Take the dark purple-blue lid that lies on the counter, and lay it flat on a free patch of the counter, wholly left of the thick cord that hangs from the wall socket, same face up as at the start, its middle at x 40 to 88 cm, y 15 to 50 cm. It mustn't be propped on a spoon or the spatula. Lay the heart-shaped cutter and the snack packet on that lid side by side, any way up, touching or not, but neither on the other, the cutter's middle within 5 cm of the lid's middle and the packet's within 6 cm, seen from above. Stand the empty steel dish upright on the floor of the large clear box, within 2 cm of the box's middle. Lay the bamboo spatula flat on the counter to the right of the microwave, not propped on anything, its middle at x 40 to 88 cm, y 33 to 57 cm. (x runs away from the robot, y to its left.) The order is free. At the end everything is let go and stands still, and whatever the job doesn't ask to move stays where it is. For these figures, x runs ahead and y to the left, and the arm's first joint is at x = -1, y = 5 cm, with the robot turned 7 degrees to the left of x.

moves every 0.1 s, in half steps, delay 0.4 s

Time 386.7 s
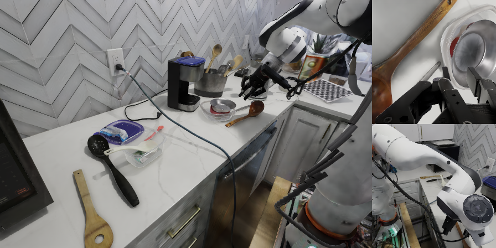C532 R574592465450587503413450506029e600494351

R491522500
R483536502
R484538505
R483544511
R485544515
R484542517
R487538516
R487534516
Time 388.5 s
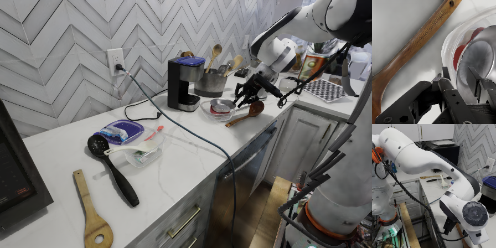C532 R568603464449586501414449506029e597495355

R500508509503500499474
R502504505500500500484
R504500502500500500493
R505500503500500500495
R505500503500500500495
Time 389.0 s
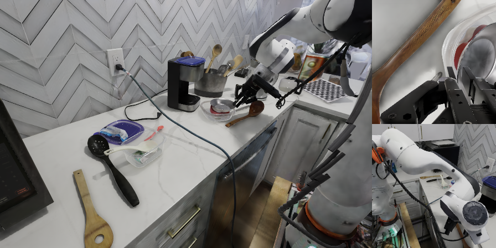C532 R567604466450587503413450506006e596496355

R505500503500500500495
R504500502
hold
hold
hold
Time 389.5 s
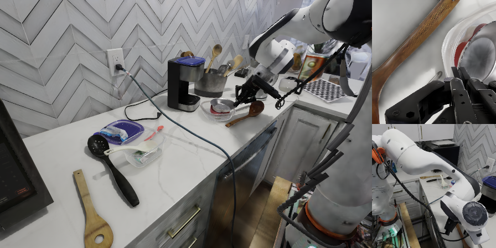C532 R567604466450587503414450506005e596496355

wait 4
R500474500
R500446500
R489412487
R479386471
R469400455
R462424447
R463454445
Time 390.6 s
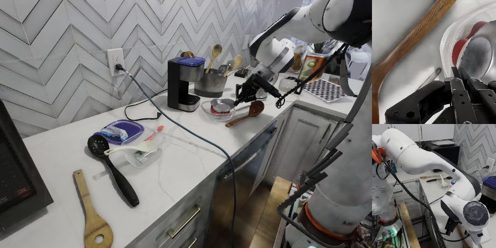C532 R567601467450587504414450504004e597495354

R468478445
R473488448
R479488453
R481486459
R484484462
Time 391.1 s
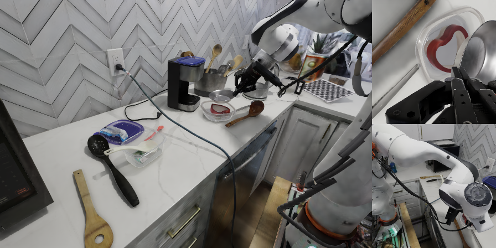C532 R562589464450586504414449504003e600493348

R484484462
R485486465
R489488469
R493488474
R496490478
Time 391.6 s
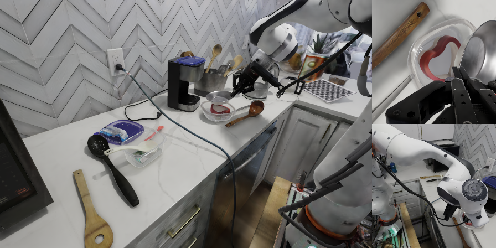C532 R559588460449586502414449504003e600492345

R496490478
R497490480
R497492485
R502494492
R504500497
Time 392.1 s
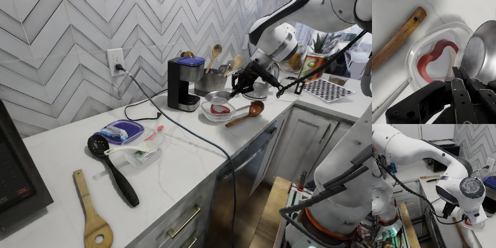C532 R557588457450587503414450505003e601492343

R504502502
R502504505
R500504504
R499502506
R499502506
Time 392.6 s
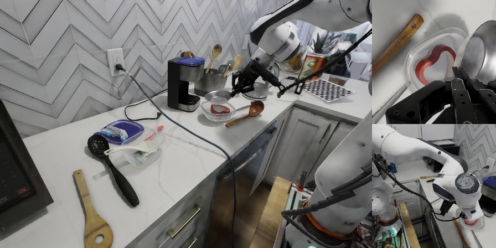C532 R557586455450586503414450506003e603491340

R499502506
R499502506
R499502506
R499502506
R500500504
R500498504
R500496504
R500496504
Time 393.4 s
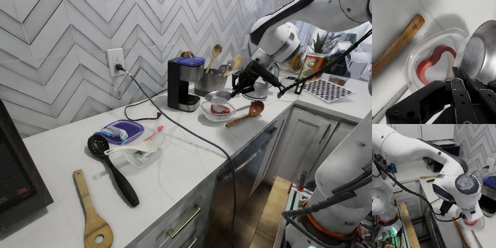C532 R557587455450587503414450506003e603491340

hold
hold
hold
hold
hold
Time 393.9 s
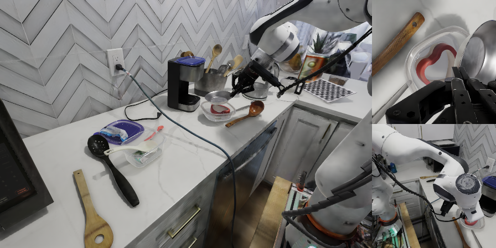C532 R557587456450587504414450506003e602491340

R479500475
R458500455
R440502437
R431504421
R430506414
R435508412
R440514412503506499497
R442522413503506499497
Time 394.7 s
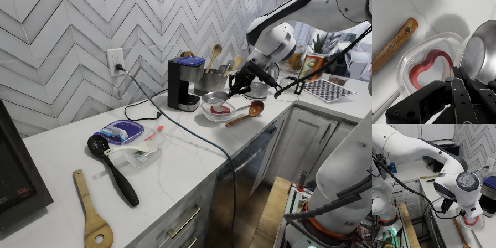C532 R549588451450587501413450504003e603491338

R445526415503506499497
R453544426502506501497
R462558435502506501497
R468566445501508503497
R480550460501508503497
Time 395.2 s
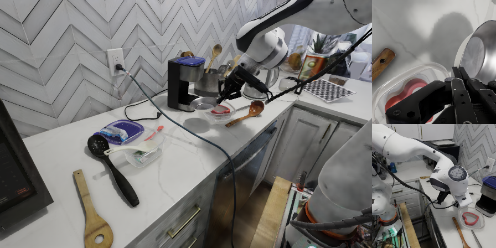C532 R537591439451587501413451504003e604490333

R489548474501506503497
R496544487503504504497
R499544493
R501544494
R501538494
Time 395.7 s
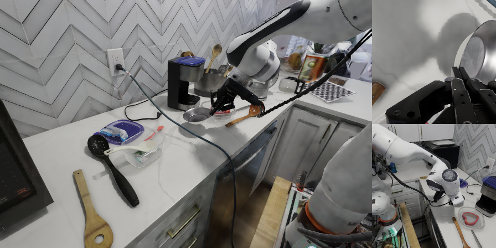C532 R531600431451587501413451505003e603490332

R501532494
R501528494
R501526494
R502526492
R504524493
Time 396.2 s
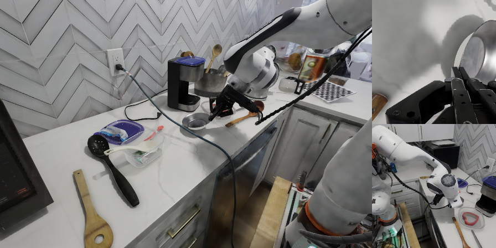C532 R531607431451587501413451505003e601491335

R504518493
R504512493
R504508493
R504508493
R504508493
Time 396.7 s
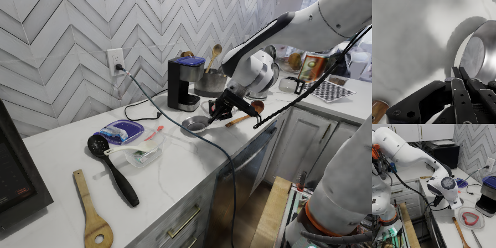C532 R531610431451587501413451505003e599491337

R506506492
R506506492
R506506492
R505504494
R505504494
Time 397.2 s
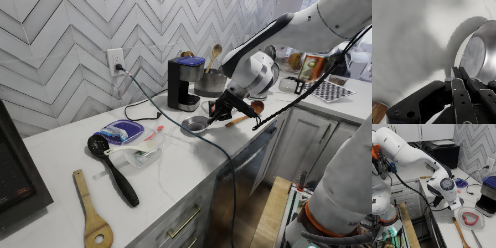C532 R530611431450586503414450505003e599491337

R502504496
R502504496
hold
hold
hold
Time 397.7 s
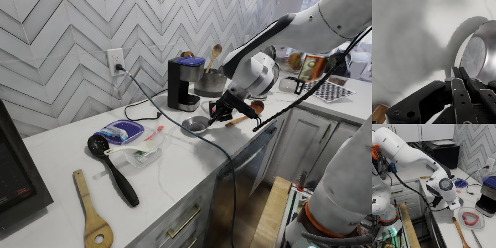C532 R531611430450586504414450506003e600491336

R501502498498500499525
R501502498498500499525
R500502500498500499523
R495492509500500500514
R494486512502500501506
R493486514
R494486512
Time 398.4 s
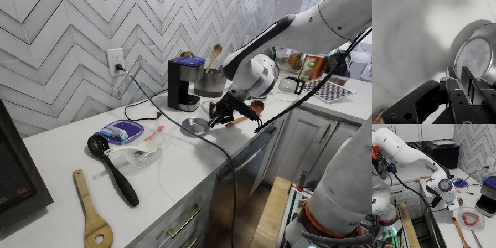C532 R532613428450587502413450506026e600491336

R495490509
R497494505
hold
hold
hold
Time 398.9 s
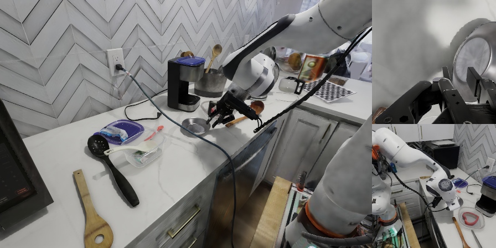C532 R531611430450587503414450505029e600491336

hold
hold
hold
hold
hold
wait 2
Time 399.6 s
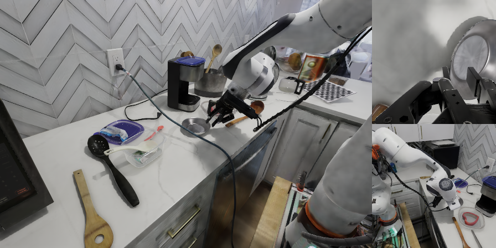C532 R531611430450587503414450505029e600491336

R513480500
R525458500
R535428511504500493500
R540402523506502488500
R532396551510502476500
R523402573514502469500
R509426586514502464500
